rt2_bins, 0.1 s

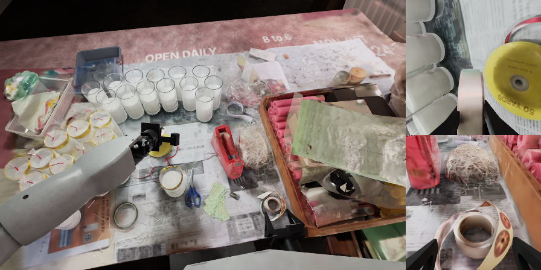R 217 -227 45, 94 -4 -33, -4 -100 0, 76. L 587 166 98, 62 -15 -77, -74 19 -64, 20. Base. Head -10 62. Camera 172 48 802, 47 -8 -88, -16 -99 0

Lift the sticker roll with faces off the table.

0 134 127 124 128 128 127 39 125 128 120 129 129 128 255 128 128 128 128 128
